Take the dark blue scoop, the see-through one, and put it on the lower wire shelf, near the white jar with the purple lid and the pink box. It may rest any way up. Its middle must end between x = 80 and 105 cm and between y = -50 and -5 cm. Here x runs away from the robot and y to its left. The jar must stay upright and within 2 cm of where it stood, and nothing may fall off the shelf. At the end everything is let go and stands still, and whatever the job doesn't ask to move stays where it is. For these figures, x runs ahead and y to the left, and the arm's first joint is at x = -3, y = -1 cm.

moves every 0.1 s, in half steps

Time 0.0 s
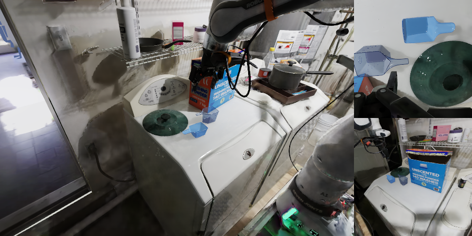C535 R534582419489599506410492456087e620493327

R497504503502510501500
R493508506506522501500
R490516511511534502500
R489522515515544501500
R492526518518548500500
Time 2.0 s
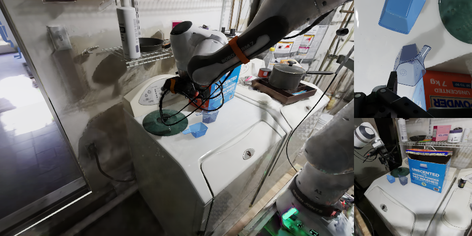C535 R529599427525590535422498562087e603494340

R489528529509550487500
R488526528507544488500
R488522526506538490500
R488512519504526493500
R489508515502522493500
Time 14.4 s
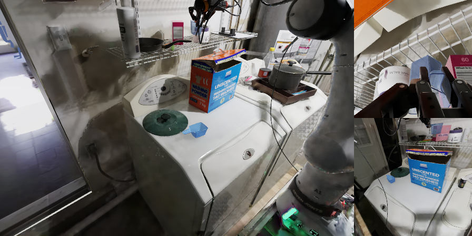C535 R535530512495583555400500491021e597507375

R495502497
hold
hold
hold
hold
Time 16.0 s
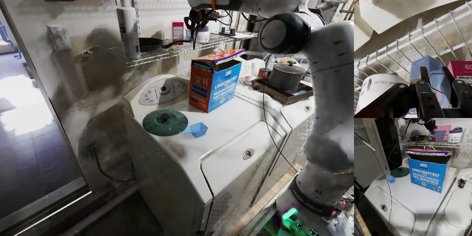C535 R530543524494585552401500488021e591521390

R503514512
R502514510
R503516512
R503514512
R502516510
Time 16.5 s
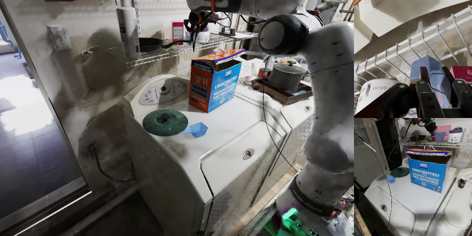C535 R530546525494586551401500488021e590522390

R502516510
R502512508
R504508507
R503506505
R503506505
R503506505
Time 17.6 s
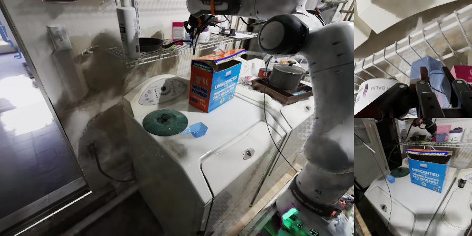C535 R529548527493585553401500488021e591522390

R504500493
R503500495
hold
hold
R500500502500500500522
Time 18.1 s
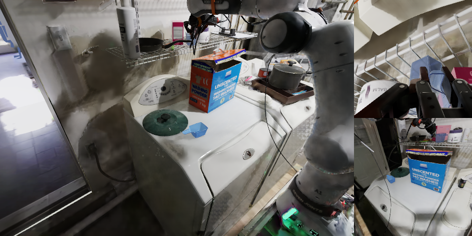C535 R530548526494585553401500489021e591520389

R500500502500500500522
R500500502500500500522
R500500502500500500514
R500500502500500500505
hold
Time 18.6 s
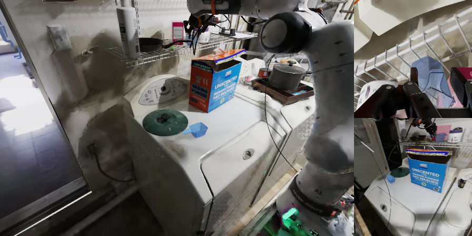C535 R530548526494585553401500489044e591520389

hold
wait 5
R501480487500500500525
R502460475500500500525
R504432450500500500536
R507414424498500500526
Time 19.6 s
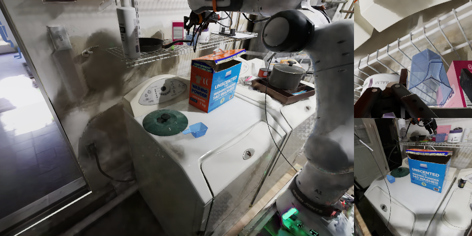C535 R530542524493584554401499489070e592518387

R509418409496498499521
R509430401496498499513
R508454412494500499500
R507476424494500499500
R503496446494500499500
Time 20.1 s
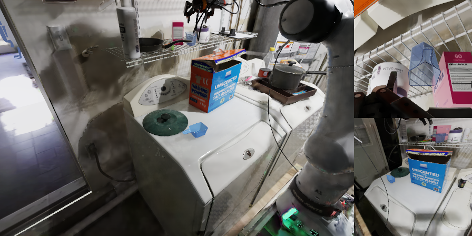C535 R532528513494583555401500489087e595509378

R501508463494500499500
R498512476494500501500
R497510480
R496506484
R496502484
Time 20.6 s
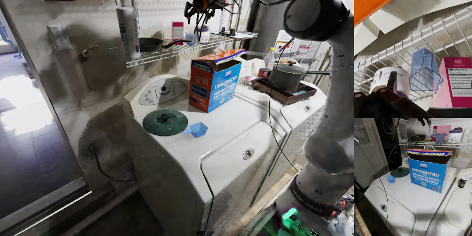C535 R532530510494584553401500489087e596508376

R497500486
R498500490
R499500494
hold
hold
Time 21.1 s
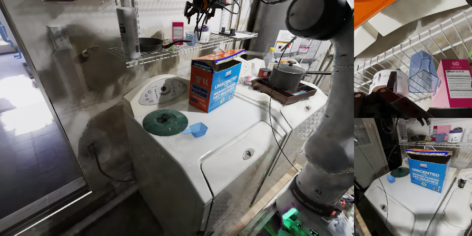C535 R532529509493585553401499489087e597507375

hold
hold
hold
hold
hold
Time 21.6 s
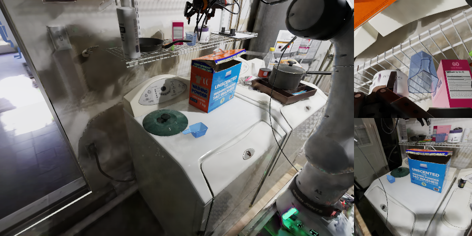C535 R532530509494585553401499489087e597507375

hold
hold
hold
hold
hold
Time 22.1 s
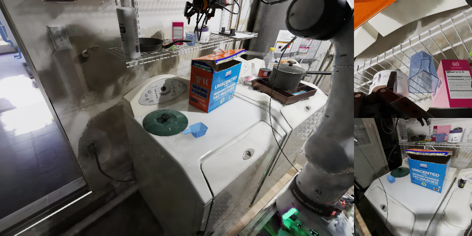C535 R532530509494585553401499489087e597507375

hold
hold
hold
hold
hold
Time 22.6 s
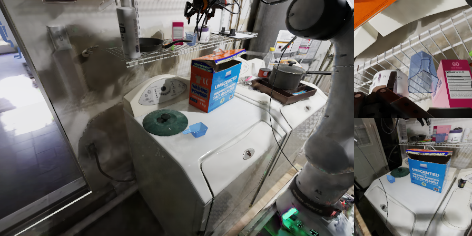C535 R532530509494585553401499489087e597507375

done
